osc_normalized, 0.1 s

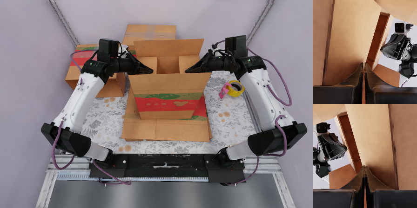R 331 -99 364, 41 78 -47, -22 -41 -88, 0. L 335 72 365, 46 -75 -47, 24 -40 88, 0. Camera -113 29 855, 49 2 -87, 0 -100 -2

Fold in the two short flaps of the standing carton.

[0.008, -0.038, 0.064, 0.019, -0.005, 0.037, 1.00, -0.004, 0.018, 0.094, 0.015, -0.072, -0.019, 1.00]
